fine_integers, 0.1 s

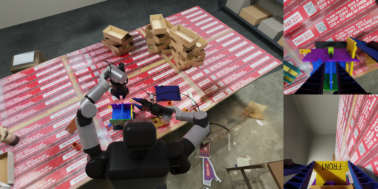R 465 14 129, 54 84 0, 0 0 -100, 78. L 441 94 217, 7 1 -100, -4 -100 -1, 25. Camera -200 -37 1220, 55 -1 -83, -6 -100 -3
46489,1414,12921,-15270,4412,-4493,7759,44070,9402,21666,-31317,647,-1101,2479

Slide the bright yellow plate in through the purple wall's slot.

45869,1499,12826,-15295,4459,-4448,3680,44080,9419,21654,-31328,643,-1111,2608
